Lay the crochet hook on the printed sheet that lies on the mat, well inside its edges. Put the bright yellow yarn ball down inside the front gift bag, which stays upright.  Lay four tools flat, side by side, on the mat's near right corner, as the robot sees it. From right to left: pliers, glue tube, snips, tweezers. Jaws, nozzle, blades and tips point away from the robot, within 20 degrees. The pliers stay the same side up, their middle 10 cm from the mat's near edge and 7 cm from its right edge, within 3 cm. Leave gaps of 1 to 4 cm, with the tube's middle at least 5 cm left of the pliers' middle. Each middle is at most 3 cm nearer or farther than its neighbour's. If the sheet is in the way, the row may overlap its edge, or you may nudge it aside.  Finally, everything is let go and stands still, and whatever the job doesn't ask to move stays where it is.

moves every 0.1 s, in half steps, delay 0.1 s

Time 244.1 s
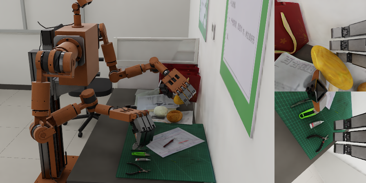C520 R498689599500600499497501600054e377673595 L565693751524569568597492475045e457669789

L488488497500506500500
L483486494500508500500
L479482492500510500500
L479482492500510500500
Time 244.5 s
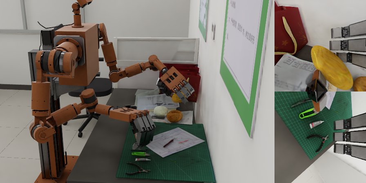C520 R498689599500600499497501600054e377673595 L562690751527569567595491470045e457669790

L479482494500510500500
L479482494500510500500
L483486494500508500500
L481492494500510500500
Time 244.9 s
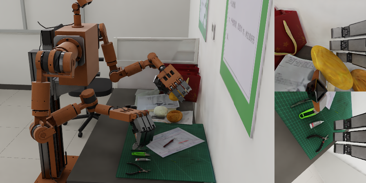C520 R498689599500600499497501600054e377673595 L558686750532569565593491464045e457669792

L477496492500512500500
L473496491500512500500
L473496491500512500500
L473496491500512500500e494502499
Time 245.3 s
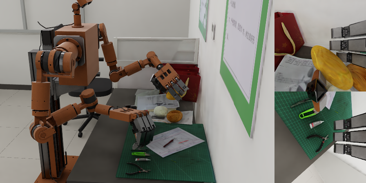C520 R498689599500600499497501600054e377673595 L554684748537569562590491457045e457669794

L473496491500512500500e494502497
L483498494500506502500
L483500494500506500500
L477500492500510500500
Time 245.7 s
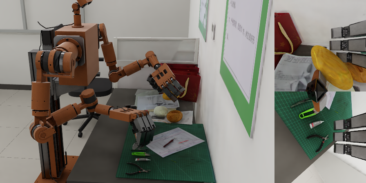C520 R498689599500600499497501600054e377673595 L549684746541569559586491450045e456670794

L473502491500512500500
L473500491500512500500
L473500489500512500500
L473500491500512500500
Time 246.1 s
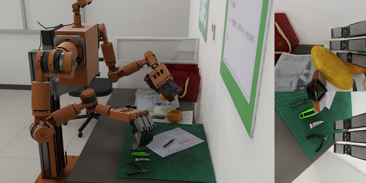C520 R498689599500600499497501600054e377673595 L544683744546569556582491444045e455670795

L481500494500508500500
L481500494500508500500
L477500492500512500500
L473502491500512500500
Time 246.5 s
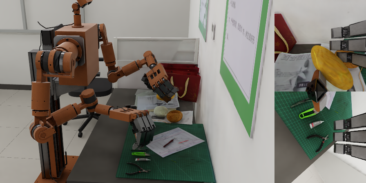C520 R498689599500600499497501600054e377673595 L538683743551569552577491437045e454671797

L473500489500512500500
L473500489500512500500
L473500491500512500500
L481500494500508500500
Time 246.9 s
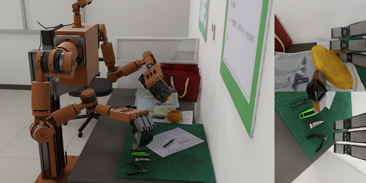C520 R498689599500600499497501600054e377673595 L534683741554569548572491431045e453671798

L481500494500508500500
L477500492500510500500
L473500491500512500500
L473500491500512500500
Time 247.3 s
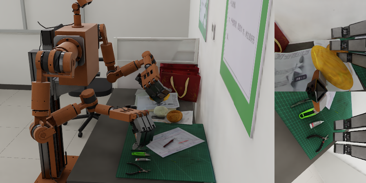C520 R498689599500600499497501600054e377673595 L529683739558569544567491427045e452672799

L473502491500512500500
L473500491500512500500
L481500494500508502500
L483500494500508500500
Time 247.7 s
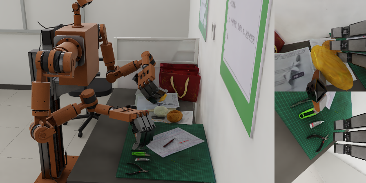C520 R498689599500600499497501600054e377673595 L524683737561569539561491421045e451672800

L477502492500512500500
L473502491500512500500
L473502489500512500500
L473502489500512500500
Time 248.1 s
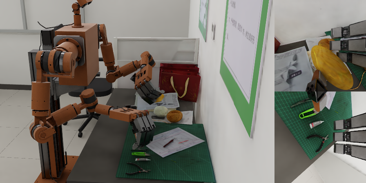C520 R498689599500600499497501600054e377673595 L519684736564569534555491417045e451672800

L473500491500512500500
L481500494500508500500
L481502494500508500500
L477506492500510500500
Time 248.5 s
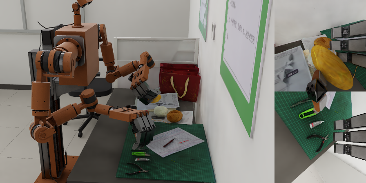C520 R498689599500600499497501600054e377673595 L514684734566569529548491413045e450672801

L473506491500512500500
L475506489500512500500
L473506489500512500500
L473506491500512500500
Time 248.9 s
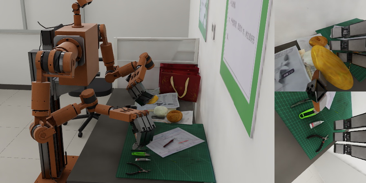C520 R498689599500600499497501600054e377673595 L509685732569569524541490409045e449673801

L483504494500508500500
L483504494500508500500
L477506492500510500500
L473506491500512502500
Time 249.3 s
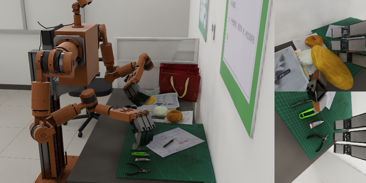C520 R498689599500600499497501600054e377673595 L505686730570568519534490407045e448673802

L473508491500512500500
L473508489500512500500
L473506489500512500500
L483504494500508500500
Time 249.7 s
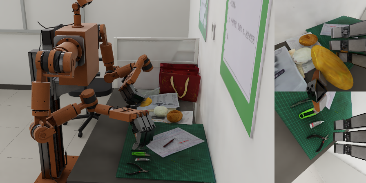C520 R498689599500600499497501600054e377673595 L498688728572569512525490404045e447673802

L483504494500508500500
L477506490500512500500
L473508491500512500500
L473506491500512500500
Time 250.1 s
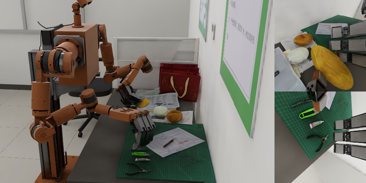C520 R498689599500600499497501600054e377673595 L495689727572568507519491402045e447673802

L473506491500512500500
L473508491500512502500
L483504492500508500500
L483506492500508500500
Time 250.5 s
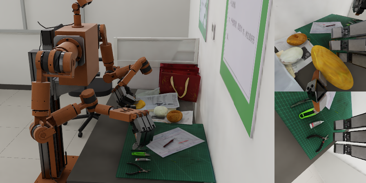C520 R498689599500600499497501600054e377673595 L489690725573569502511491401045e446673802

L477510492500510500500
L475512491502512500500
L475510491502512500500
L475510491500510500500
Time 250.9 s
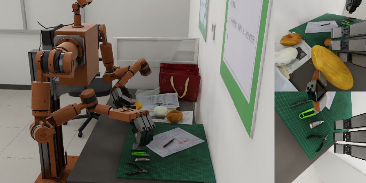C520 R498689599500600499497501600054e377673595 L485692723573569496503491400045e445673801

L475512491500510500500
L485506494500508500500
L485510496500506500500
L483514494500508500500
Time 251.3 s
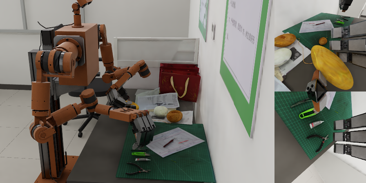C520 R498689599500600499497501600054e377673595 L481694722572568491497491400045e444673801

L481516494500508502500
L483514494500508500500
L483514494500508500500
L485512494500506500500
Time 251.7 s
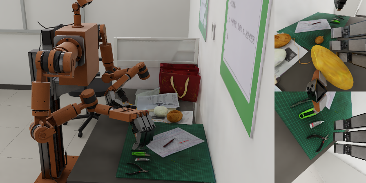C520 R498689599500600499497501600054e377673595 L477697720572568487490491401045e443674801

L487510495500506500500
L487510495
L492508497500504500500
L494508499
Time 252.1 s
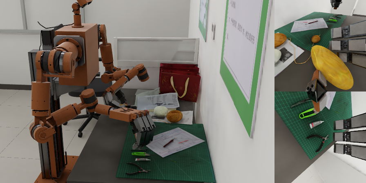C520 R498689599500600499497501600054e377673595 L474699719571568484487491401045e443674801

L494508499500504500500
L494508497
L494508497
L494508499500502500500
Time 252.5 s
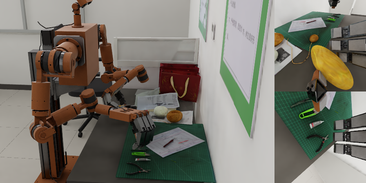C520 R498689599500600499497501600054e377673595 L473700719571568483485491402045e442674801

L494506499
L496506498500502500500
L496506498
L496504498502502500500
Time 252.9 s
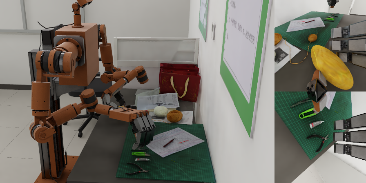C520 R498689599500600499497501600054e377673595 L472702718571568482484490402045e442674801

L498504498
L498504500
L498504500500502502500
L498504498
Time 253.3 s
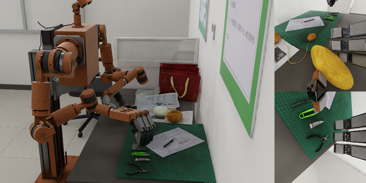C520 R498689599500600499497501600054e377673595 L471703718570569482483491402045e442674801

L496504498
hold
L500504500
L500504500
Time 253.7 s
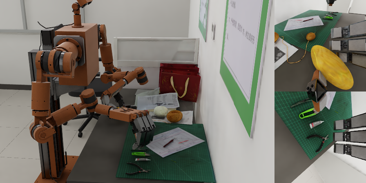C520 R498689599500600499497501600054e377673595 L471703718570569481482491402045e442674801

L500504500
L500506500
L500506500
hold
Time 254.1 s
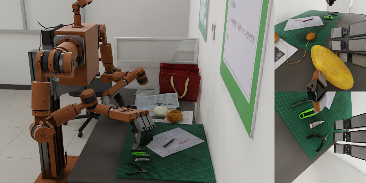C520 R498689599500600499497501600054e377673595 L471704718570569481482491402045e442674801

hold
hold
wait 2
L500500500500502500512
L500500500500502500512
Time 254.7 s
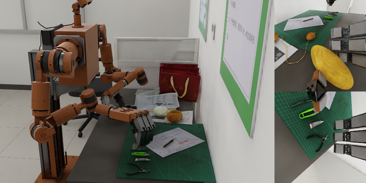C520 R498689599500600499497501600054e377673595 L471704718570569481482491402050e442674801

hold
hold
hold
hold
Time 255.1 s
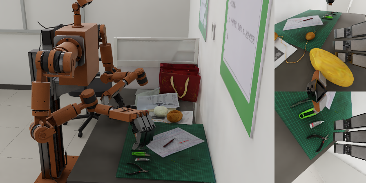C520 R498689599500600499497501600054e377673595 L471705718570569481482491402056e442674801

L500494500500500500523
L498490500500500498523
L498482500498502498512
L498474502496502496500
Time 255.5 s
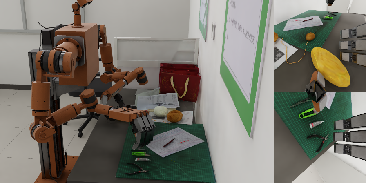C520 R498689599500600499497501600054e377673595 L470703718570569480481491402081e442674801

L498472502496502496500
L498478500
L492484503491508489500
L487488508484514480500
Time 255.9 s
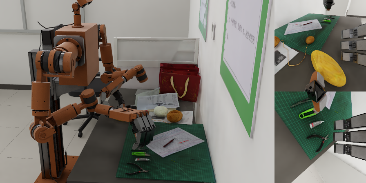C520 R498689599500600499497501600054e377673595 L470697718573563474477487404083e441674803

L481496512483516478500
L481502512481516476500
L479504512481516476500
L479504512481514476500
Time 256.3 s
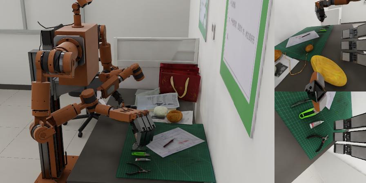C520 R498689599500600499497501600054e377673595 L467697720578547459465480409083e437674810

L479504512481516476500
L481506514481516478500
L489504509489508487500
L489504507491506489500
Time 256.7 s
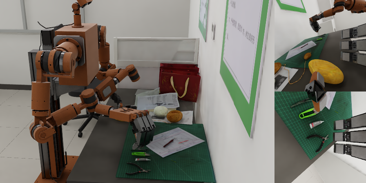C520 R498689599500600499497501600054e377673595 L463697722579528445451474417083e431674820

L487504506486510483500
L487506509490510485500
L493510507495506492500
L496512504
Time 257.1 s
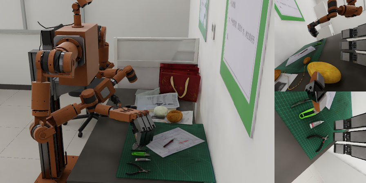C520 R498689599500600499497501600054e377673595 L460698723577515439444473422083e427672826

L498512502498500498500e502494520
L498510500498502496500e502492520
L498510502
L498510502498502498500
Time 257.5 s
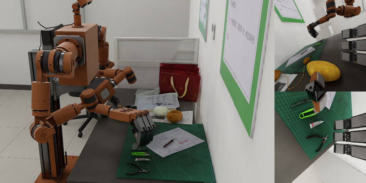C520 R498689599500600499497501600054e377673595 L460700723577513438443473423083e427672829

L498508502
L498508502
L498506500500500498500
L500506500
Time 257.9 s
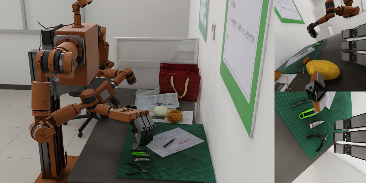C520 R498689599500600499497501600054e377673595 L460701723577511437442472424083e426671830

L500504500e507496511
L500504500e509494513
L500506502
L500506502
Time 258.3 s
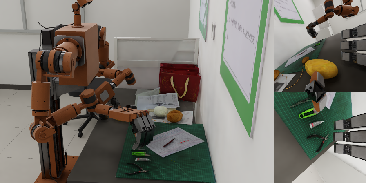C520 R498689599500600499497501600054e377673595 L459703723577511437441473424083e426671831

L500504500
L500504500
L500504500
L500506500
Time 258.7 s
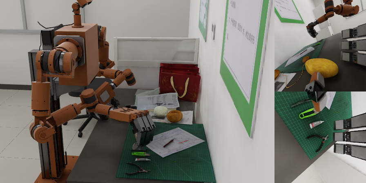C520 R498689599500600499497501600054e377673595 L460703724577511437441473424083e427671831

L500506500
L500506500e507496511
Le509494511
hold
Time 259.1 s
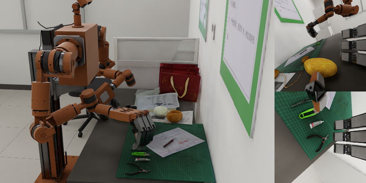C520 R498689599500600499497501600054e377673595 L459704723577510437441472424083e427670832

hold
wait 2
L504500502500492500500
L508500501500484500500
L508502501500484500500
